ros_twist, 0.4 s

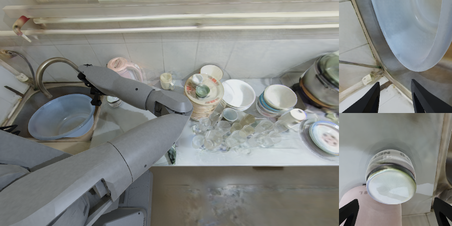R 524 -53 96, 19 1 -98, 13 99 4, 89. L 312 416 71, 85 -7 -53, -49 27 -83, 38. Camera 39 -435 733, 49 2 -87, 1 -100 -2

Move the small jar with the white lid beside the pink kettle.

right_twist: {linear: {x: -0.013, y: -0.016, z: -0.016}, angular: {x: -0.07, y: 0.05, z: -0.02}}
right_gripper: {position: 0.090}
left_twist: {linear: {x: 0.000, y: 0.000, z: 0.000}, angular: {x: 0.00, y: 0.00, z: 0.00}}
left_gripper: {position: 0.038}
